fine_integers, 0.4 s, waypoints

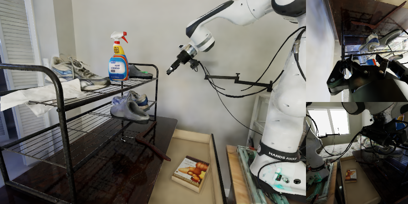R 548 -270 355, 61 30 -73, -25 95 18, 88. Camera 287 674 436, 33 -90 -27, -93 -36 5
54798,-27045,35499,-2250,24113,3336,8800

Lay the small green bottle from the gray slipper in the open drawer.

64131,-28031,41630,-1052,22157,-194,4814
